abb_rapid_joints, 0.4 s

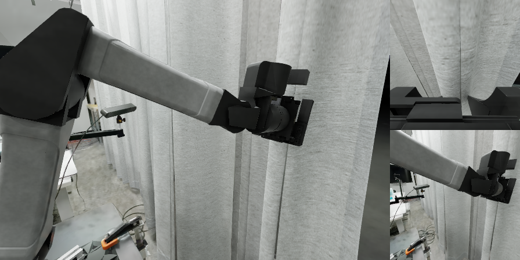R joints -22 110 85 13 -29 -2, 556 -139 268, 98 13 -18, 12 -99 -7, 63. Camera 102 -332 408, 61 75 -26, 77 -64 -3
MoveAbsJ [-22.2,110.2,85.1,13.3,-29.3,-1.9], vmax, fine, tool0;
g_MoveTo 63.2;

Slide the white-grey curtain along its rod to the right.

MoveAbsJ [-22.3,106.8,79.4,16.7,-22.5,-3.3], vmax, fine, tool0;
g_MoveTo 74.0;
